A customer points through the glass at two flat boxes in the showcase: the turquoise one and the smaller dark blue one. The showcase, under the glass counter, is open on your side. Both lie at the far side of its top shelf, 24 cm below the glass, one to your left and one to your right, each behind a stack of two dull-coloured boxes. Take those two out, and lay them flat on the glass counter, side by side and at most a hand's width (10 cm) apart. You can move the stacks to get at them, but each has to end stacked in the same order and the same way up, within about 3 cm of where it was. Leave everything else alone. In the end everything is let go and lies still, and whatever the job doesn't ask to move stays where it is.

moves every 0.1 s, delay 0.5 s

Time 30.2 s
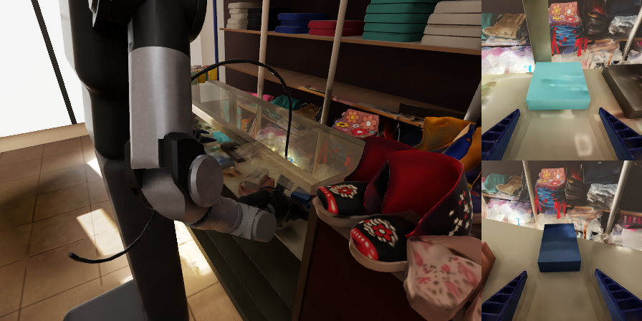C529 R547635423557528577581500441087e475560338 L466634551585530543545500411102e384555492

R505502509 L509502504
R504502508 L508502504
R504502507 L507502503
R503501507 L506502503
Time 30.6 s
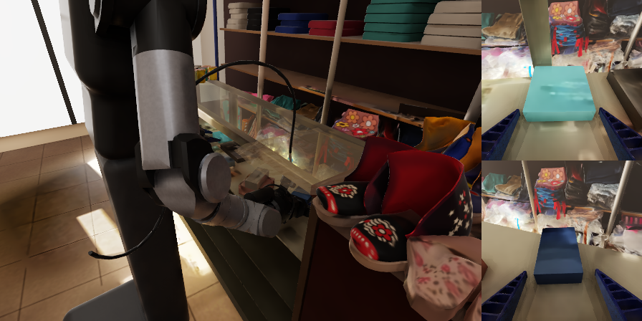C529 R551636428557528577581500441087e478562343 L471635553585530543545500411102e390556493

R503501506 L505501502
R502501506 L504501502
R502501505 L504501502
R502501505 L505501502
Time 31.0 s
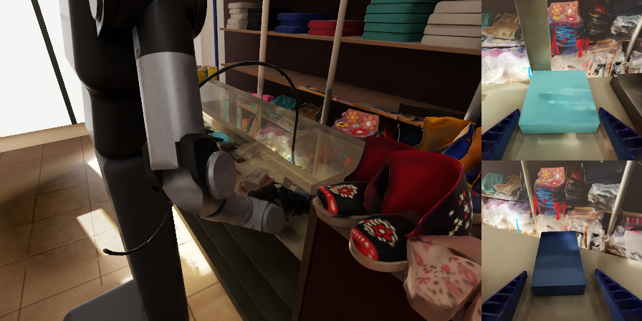C529 R553636430557528577581500441087e480562345 L474636555585530543545500411102e394557494

R501501504 L504501501
R501501504 L503501500
R501501503 L502501501
R501501503 L503501501
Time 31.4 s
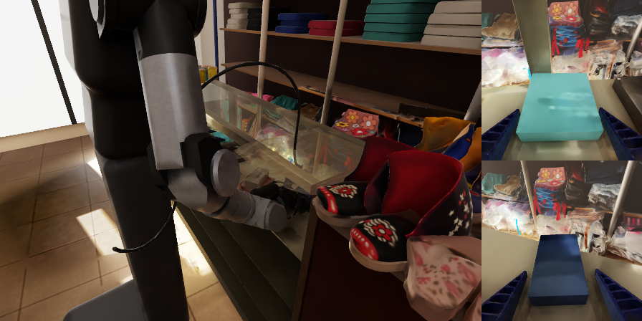C529 R554636432557528577581500441087e481563347 L476636556585530543545500411102e397557494

R501501504 L503501501
R500500503 L502501500
R499500502500500500460 L501501500500500500460
R499500501500500500460 L500501499500500500460
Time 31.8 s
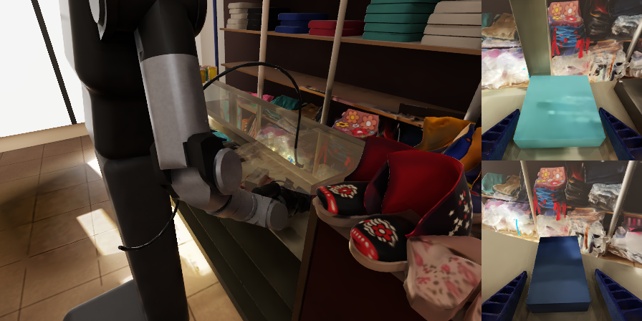C529 R555637434557528577581500441087e482563349 L477636556585530543545500411102e399557495

R499500500500500500460 L500500499500500500460
R500500499500500500460 L500500499500500500460
R500500499500500500460 L499500500500500500460
R500500499499500500460
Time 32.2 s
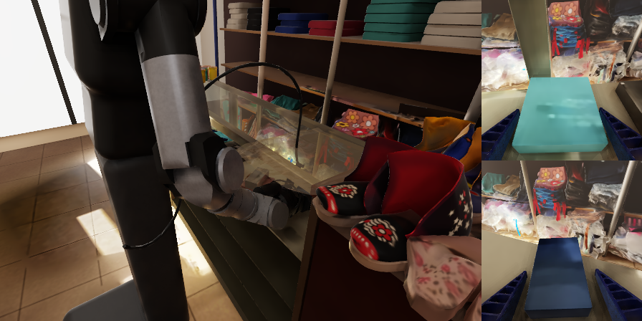C529 R556637435557528577581500441068e483563350 L478637557585530543545500411090e401557495

R500495499 L499495501
R500490500 L499490501
R501491500 L500491500
R501496501 L502496499
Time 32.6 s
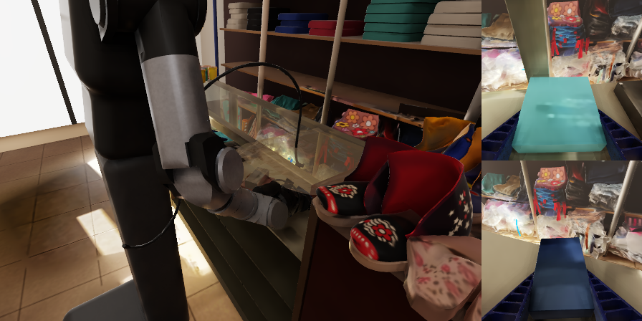C529 R555637435557528577581500441061e482563349 L478637556585530543545500411090e399557495

hold
hold
L502499499
L502499499
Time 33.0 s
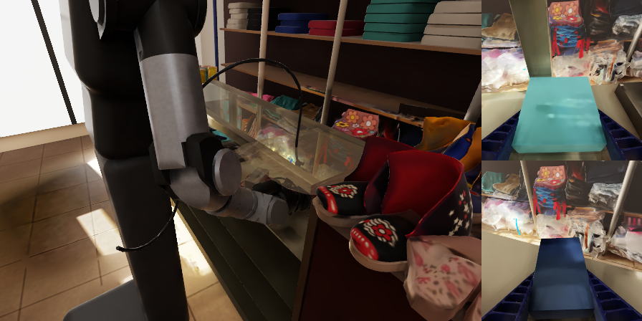C529 R555635435557529577581500441061e482563347 L478634557585530543545500411090e397556495

L502499499
hold
hold
hold
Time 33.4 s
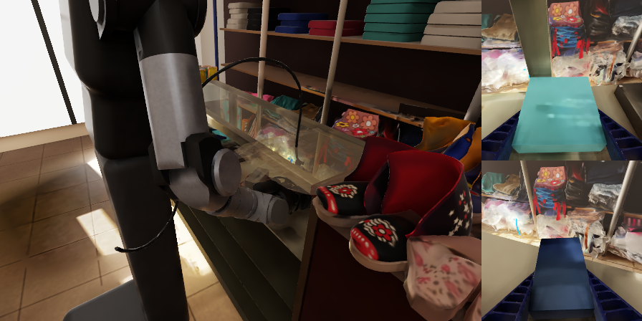C529 R555635434557529577581500441061e482563347 L478634557585530543545500411090e396556495

hold
R496499495 L495500498
R493499490 L491500496
R490502486 L488501496
R491502486 L488500496
R491501486 L489499496
R491501486 L488500496
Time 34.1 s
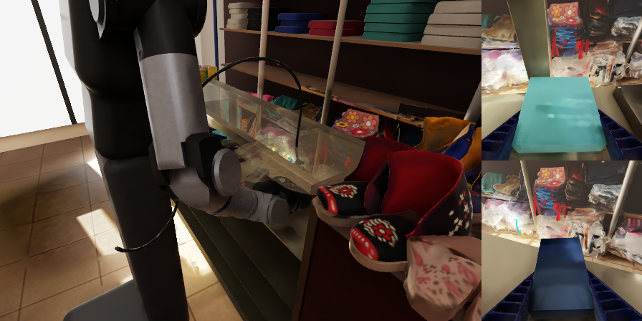C529 R555634434557528577581500441061e481563346 L478634556585530543545500410090e395556495

R490501487 L489500496
R491501487 L489500496
R491501486 L489499496
R491501486 L488499496
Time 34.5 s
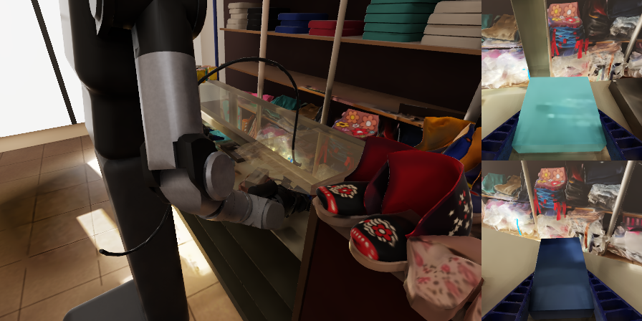C529 R552634429557529577581500441061e478562343 L474634554585530543545500411090e391556494

R490502486 L488499496
R490501487 L489499496
R490501486 L489499495
R491501486 L489499495
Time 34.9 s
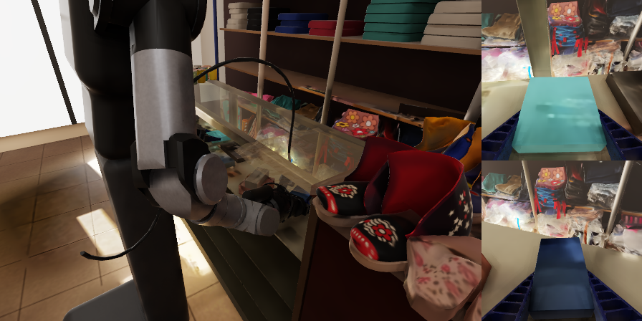C529 R548634425557529577581500441061e475561339 L470634552585530543545500411090e387556493

R491502486 L488500496
R491501487 L489500497
R490501487 L489500496
R490501487 L489499496
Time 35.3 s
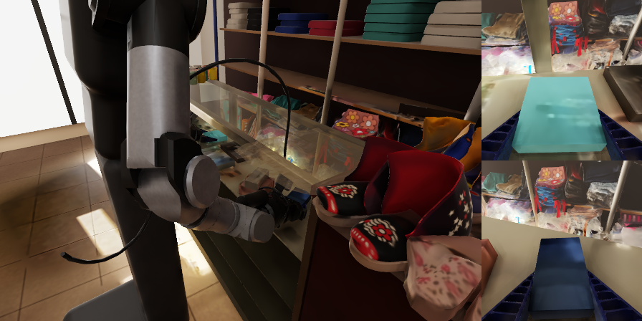C529 R544634420557529577581500441061e473559336 L466634550585530543545500411090e383555492

R490501487 L488499496
R491501486 L488499496
R490501486 L489499495
R490502486 L489499495
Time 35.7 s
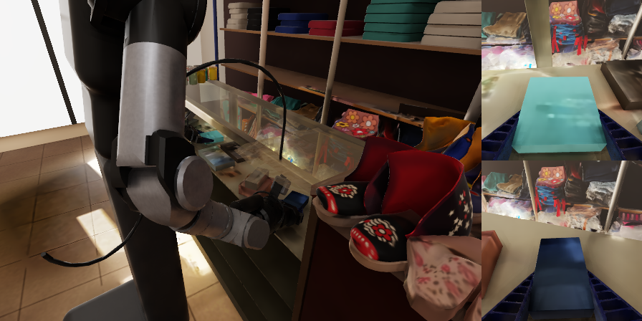C529 R541634415557529577580500441061e470558332 L461634548585530543545500411090e379554490

R490501487 L489499496
R491501487 L489500496
R490501487 L489500496500500501490
R490501487 L489500496
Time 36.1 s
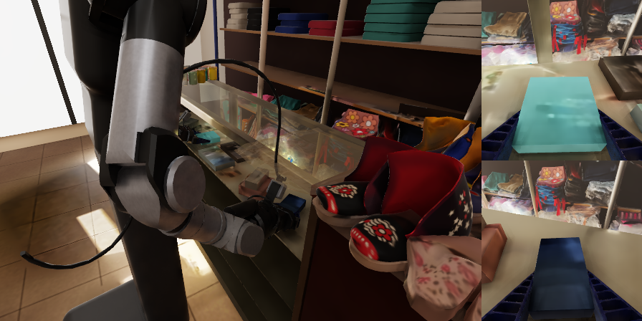C529 R538634410557529577580500441061e468556330 L457634546585530543545500411090e376554489

R489501486 L488499496
R490501486 L488499495
R490501486 L488500496
R490501487 L489500496
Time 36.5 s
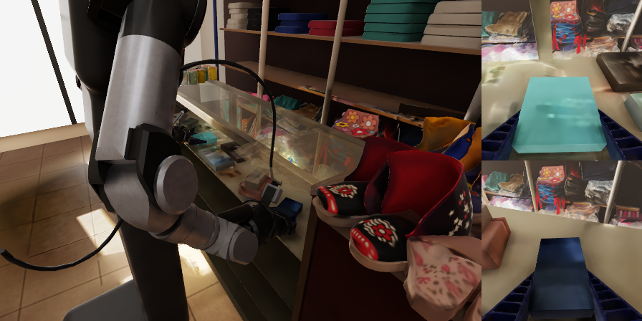C529 R534634405557528577580500441061e465554327 L453634543585531543545500411090e373553487

R489500488 L489500496
R488498489500499500490 L489500495
R488495492 L489499495
R487494494500498501490 L488499495
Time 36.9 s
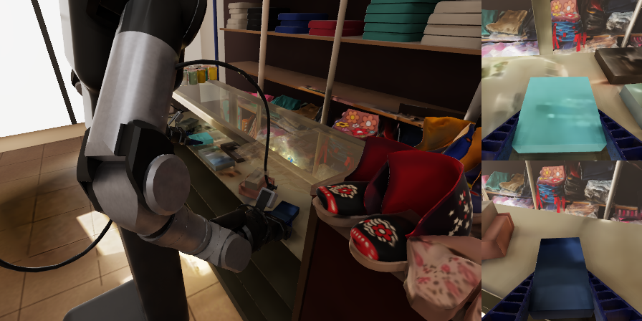C529 R530634400557528577580500441061e463552325 L449634542585531543545500411090e370552486

R486493495 L489499495
R486493497500497500490 L490498495
R486492499 L490497495
R487490500500497500490 L489497495
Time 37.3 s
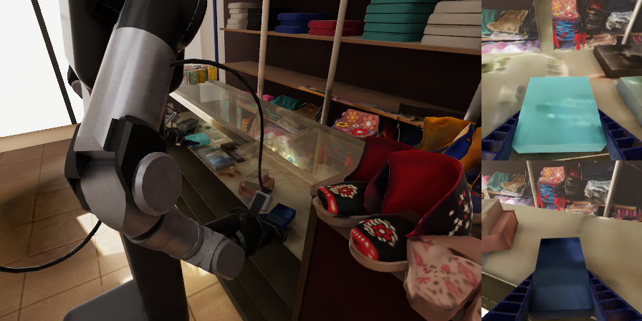C529 R527633397557528578581500441061e461550322 L445634540585531543545500411090e368551485

R487490499 L490497495
R487491499499498500490 L491495495
R487491500499497500490 L492493495
R489490500 L492492494501499500490
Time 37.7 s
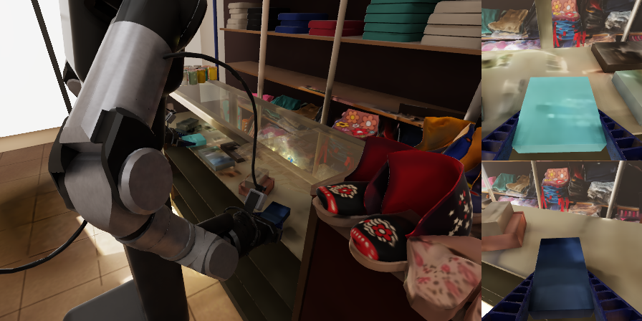C529 R522628396554527579583500444061e459547319 L441634537585531543545500411090e365549483

R488490500500498500490 L493493494
R487491499500498500490 L494492494
R488491499500497500490 L495491494
R488490500 L494491495
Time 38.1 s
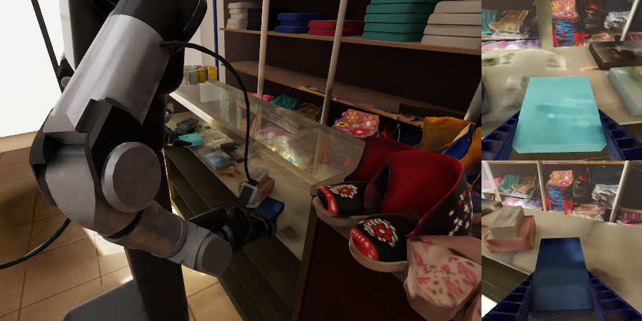C529 R517624396552528581584500446061e456543316 L438631535585531543545500411090e362547482

R487490500500498500490 L495491495
R487490500500497500490 L495491495
R487490499 L495490494500499500490
R487490500500498500490 L494491494
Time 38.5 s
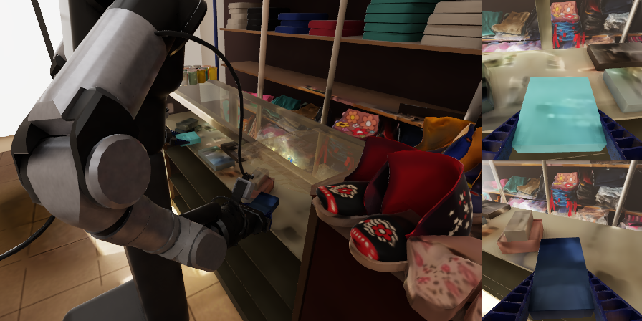C529 R514621396550527582585500448061e455540314 L436629533585530544546501411090e359545480

R487491500500498500490 L495491494
R488491500500497500490 L495491495
R487491500 L495491495
R487490500500497500490 L495491495500499499490
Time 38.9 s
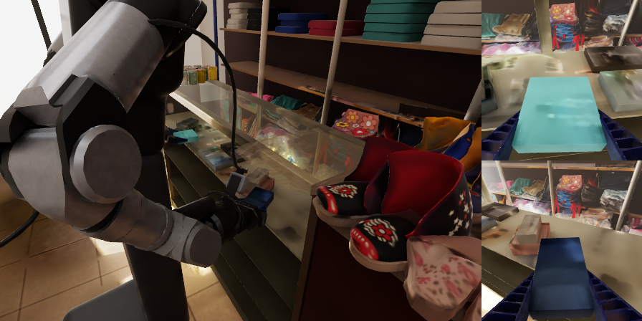C529 R510616397548526584587500450061e453536311 L434625531585530544546501411090e355542478

R487490500 L495491494
R487490500500497501490 L496491494
R487490500 L496491494
R487491500500498500490 L495491495
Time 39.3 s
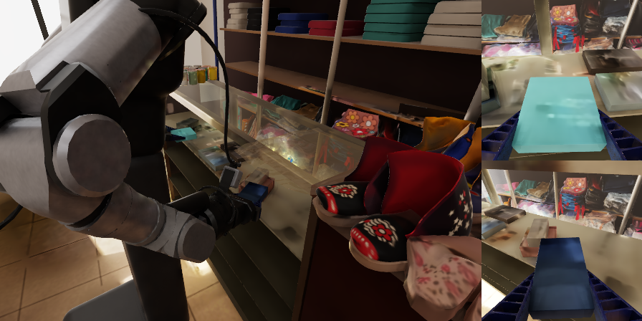C529 R505611397545526585588500453061e452532309 L432621528584530545547500412090e351538475

R487491500500498500490 L495491495
R488490501500497500490 L495491495
R489489502 L495491494
R489489502500497500490 L495491494501499500490
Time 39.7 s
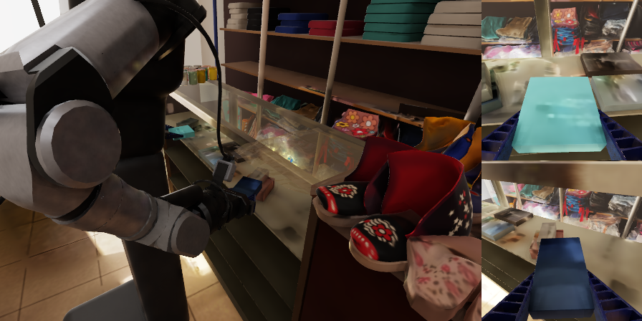C529 R501607397543526587590500456061e451529307 L431618526584529545547500412090e349536473

R489489502 L495491494
R490489502500498500490 L495491494e494490499
R490489502500498500490 L495491495e495489501
R491489502500497500490 L497491493
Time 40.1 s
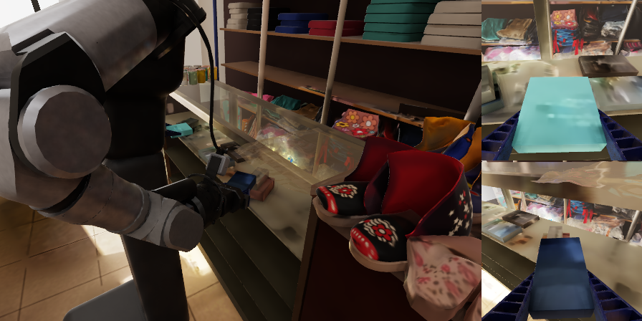C529 R498603398541525588591500458061e450525306 L429614524584529545547500412090e346533472

R491489503 L496491493
R492488504500497500490 L496490495
R492488504 L496491495500499500490
R492488504501498500490 L496491494
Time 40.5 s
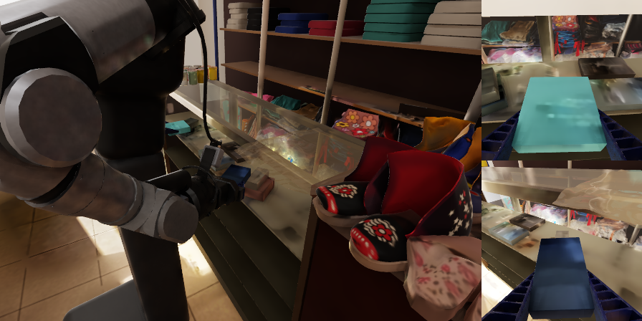C529 R494598399538524589592500461061e449521304 L427611522584529546548501412090e344529470

R491489504501498500490 L495491494
R492488505501497499490 L496490495
R493488506 L497489495501500499490
R494488506500498500490 L498490495
